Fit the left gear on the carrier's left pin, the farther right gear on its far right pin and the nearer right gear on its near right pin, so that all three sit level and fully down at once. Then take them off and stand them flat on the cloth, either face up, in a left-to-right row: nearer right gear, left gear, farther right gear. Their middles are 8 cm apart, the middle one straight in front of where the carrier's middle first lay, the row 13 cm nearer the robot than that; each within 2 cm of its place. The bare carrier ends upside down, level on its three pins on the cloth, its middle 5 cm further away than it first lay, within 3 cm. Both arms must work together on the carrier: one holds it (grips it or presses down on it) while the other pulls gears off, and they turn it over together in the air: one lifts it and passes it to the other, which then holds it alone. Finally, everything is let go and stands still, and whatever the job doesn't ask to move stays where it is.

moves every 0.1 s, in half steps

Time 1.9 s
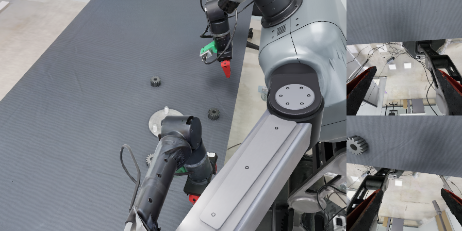C550 R549675457528596490515505599094 L521668330530595496533493594094

L495504504503502501500
L478514516506506506500
L458528533511510513500
L443542549517516518500
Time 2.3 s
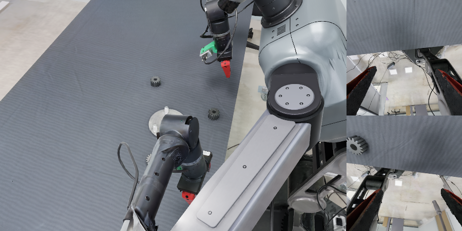C550 R549675457528596490515505599094 L515671334522597501539490592094

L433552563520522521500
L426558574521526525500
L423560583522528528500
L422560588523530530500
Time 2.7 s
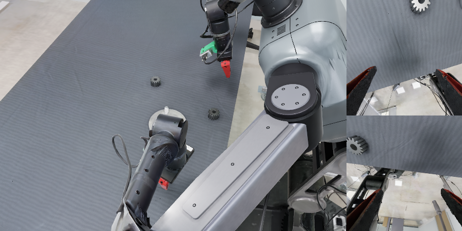C550 R549675457528596490515505599094 L499681350503599515558486580094

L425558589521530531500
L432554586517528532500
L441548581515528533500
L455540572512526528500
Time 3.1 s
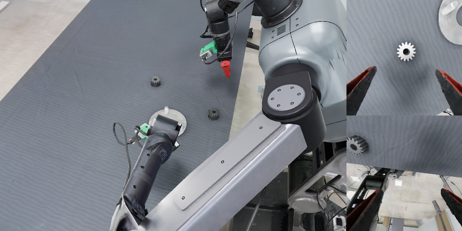C550 R549675457528596490515505599094 L484690367484594529576493565094

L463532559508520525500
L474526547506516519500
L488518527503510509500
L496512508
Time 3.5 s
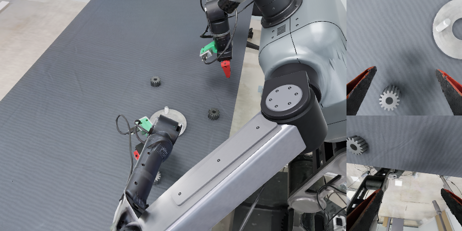C550 R549675457528596490515505599094 L479693376477591536582499557094

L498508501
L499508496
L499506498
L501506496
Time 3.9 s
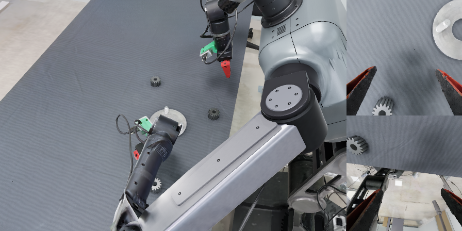C550 R549675457528596490515505599094 L479694376477590536582499557094

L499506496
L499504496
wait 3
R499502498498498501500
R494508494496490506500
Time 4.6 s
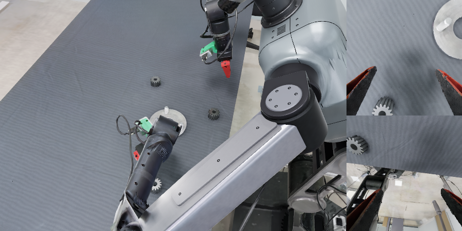C550 R548675457527596490514506599094 L479694376477591535582499557094

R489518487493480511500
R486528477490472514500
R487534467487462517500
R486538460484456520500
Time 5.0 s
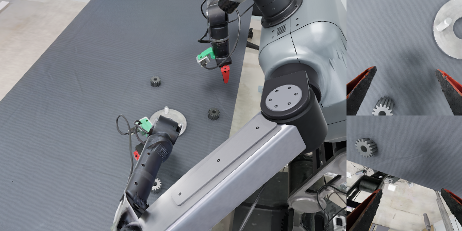C550 R544680453517598488491513599094 L479694376477591535582499557094

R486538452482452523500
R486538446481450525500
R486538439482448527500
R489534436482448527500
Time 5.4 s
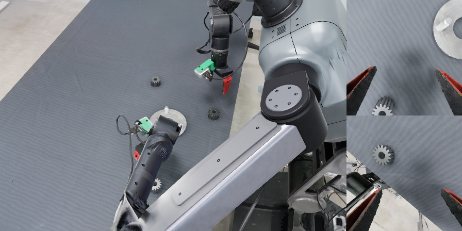C550 R538687444501598481452517586094 L479694376477591535582499557094

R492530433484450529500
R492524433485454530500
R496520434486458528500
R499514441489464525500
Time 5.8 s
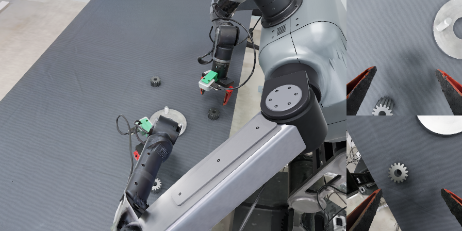C550 R534691433486595471424509565094 L479694376477591535582499557094

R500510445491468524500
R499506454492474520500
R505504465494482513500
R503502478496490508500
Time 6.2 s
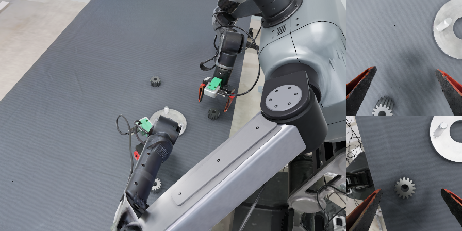C550 R533691425479591465414500552094 L479694376477591535582499557094

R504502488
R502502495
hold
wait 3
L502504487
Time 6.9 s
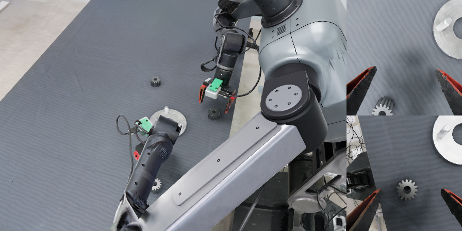C550 R533692424479591464414500550094 L479694376477591535582499557094

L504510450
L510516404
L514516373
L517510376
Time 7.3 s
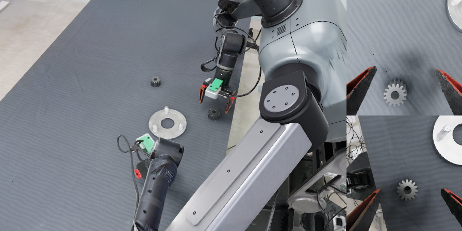C550 R533692424479591464414500550094 L481697360477590536583499556094

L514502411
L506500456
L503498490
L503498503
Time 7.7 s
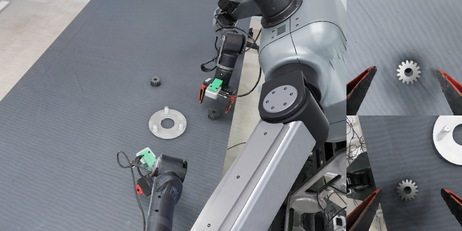C550 R534692424479591464414500550094 L482698351476591534582500558094

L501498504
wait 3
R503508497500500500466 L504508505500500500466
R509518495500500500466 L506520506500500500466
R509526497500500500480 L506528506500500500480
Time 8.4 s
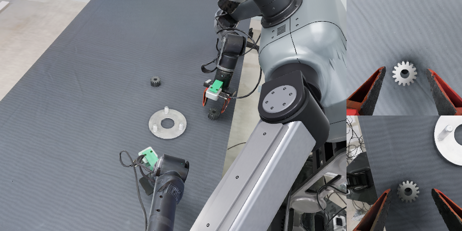C550 R534693424478590463413499550063 L484699352476591535583500556062

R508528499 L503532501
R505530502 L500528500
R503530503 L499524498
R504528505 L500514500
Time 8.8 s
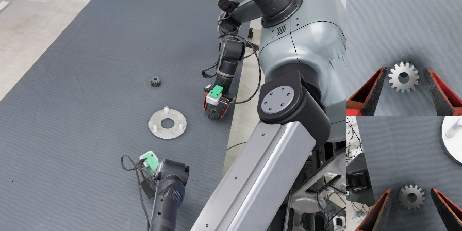C550 R534698422478590462413499549061 L484704352476591535582500557061

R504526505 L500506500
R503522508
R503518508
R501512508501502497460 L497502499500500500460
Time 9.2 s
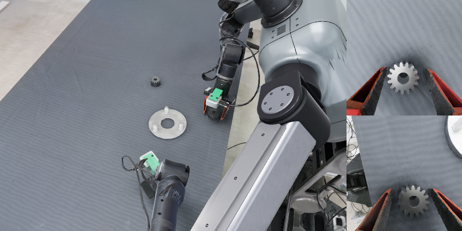C550 R534701422478590462413499549061 L484704352476591535582499557061

R502506506501502497460 L497502499500500500460
R500502506502502499473 L500500500500500500473
R502502506502502499479 L499500498500500500478
R501502504502500499479 L499500498500500500478
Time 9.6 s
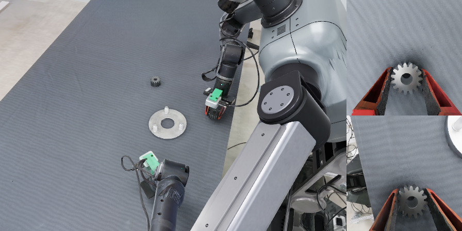C550 R534702422478590462413499550042 L483705352476590535582500557042

R502504506502500499479 L500500500500500500478
R501490504 L500488500
R501478504 L499476498
R499456503 L502458499
R494438496 L492438501
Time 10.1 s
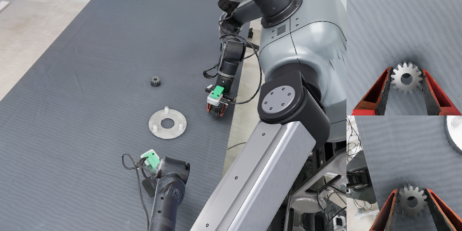C550 R536698424480592465414500551042 L485700352478591535582498557042

R488440496 L490440501
R487448492 L492452501
R489468491 L494472500
R490482491 L494486502
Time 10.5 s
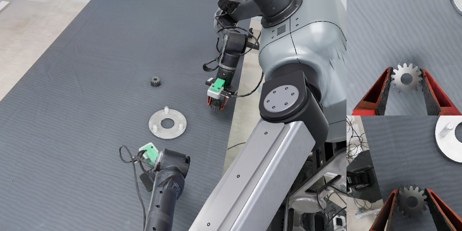C550 R535691424479591465414499551042 L485694352478591535583499556042

R494490494 L496492499
R496492495 L496492501
R496492495 L494494502
R496492493 L494494502
R496494495 L496494501
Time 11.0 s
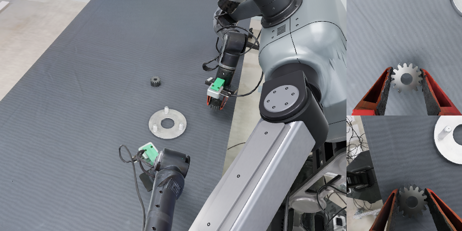C550 R535690424478591465414499550042 L484693352477591535583499556042

R497496497 L498496501
hold
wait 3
L498502505500502500490
L491508524499512498490
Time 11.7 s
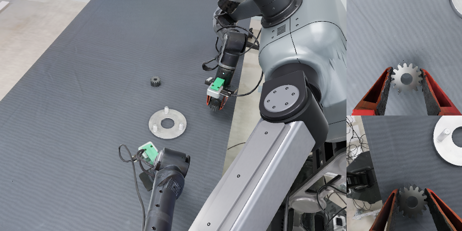C550 R534690424478591464413499550042 L484693353477591535583499555042

L487514549497524497490
L483516582499536498490
L484516609499546498490
L488510627501552497490
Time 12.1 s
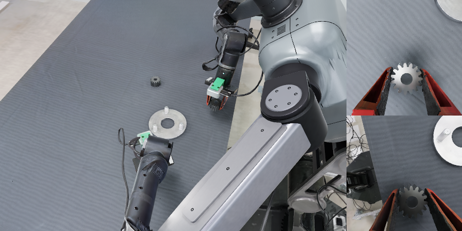C550 R534690424478591464413499550042 L480697366487592536595500532042

L493502640503556497490
L500494644504556499490
L509484645506554498490
L516480634506550498490
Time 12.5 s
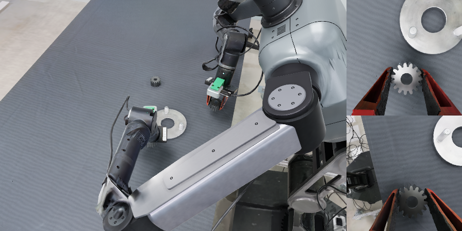C550 R534690424478591464413499550042 L479696391503592539600499494042

L519476618506544500490
L520480590506534498490
L516486558504520499490
L510494528502508499490
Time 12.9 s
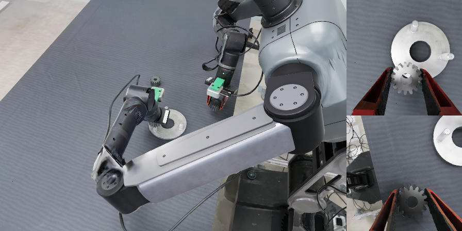C550 R534690424478591464413499550042 L482692406510591540597500475042

L506498511
hold
hold
hold
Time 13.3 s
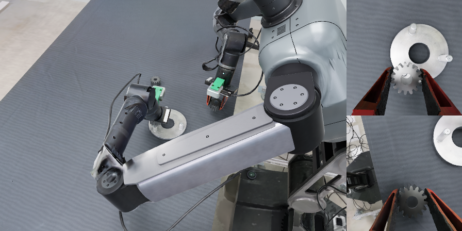C550 R534690424478591464413499550042 L483692407511591540597500474042

L499502498
L497504497
L499506496
L499506498
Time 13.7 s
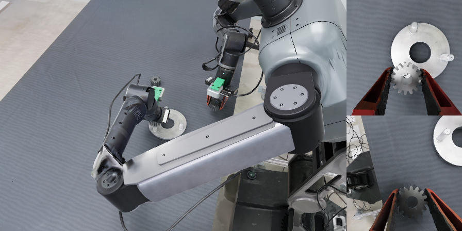C550 R534690424478591464413499550042 L482692407511591540596500473042

L501508497
L502508499
L504508499
L504508499
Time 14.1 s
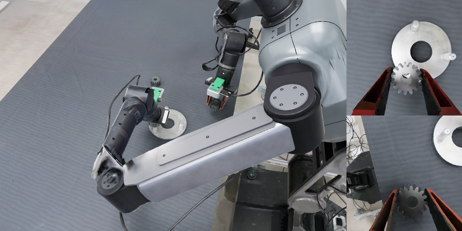C550 R534690424478591464413499550042 L482693406511591540596500473042

L504508499
L504510499
L504510499
L506510498
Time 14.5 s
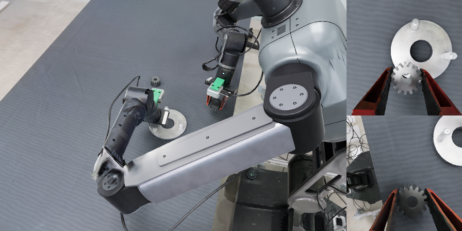C550 R534690424478591464413499550042 L482694406511591540596500473042

L504510501
L504510501
L504508501
L504506501
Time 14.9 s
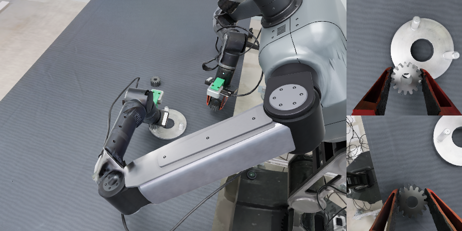C550 R534690424478591464413499550042 L482695406511591540597499474042

L504506501
L504504501
L503504501
hold
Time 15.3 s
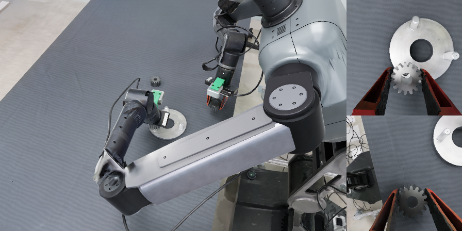C550 R534690424478591464413499550042 L482695406512591540596499474042

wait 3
L500502500
L500504500
L500504500
L500506500
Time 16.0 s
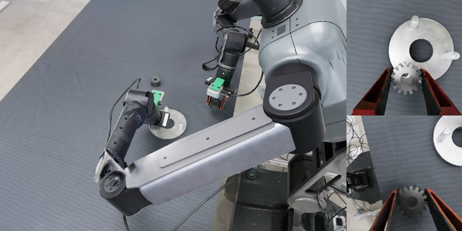C550 R534690424478591464413499550042 L482696406512591540596499474042

L500506500
L500506500
L500506500
L499506498
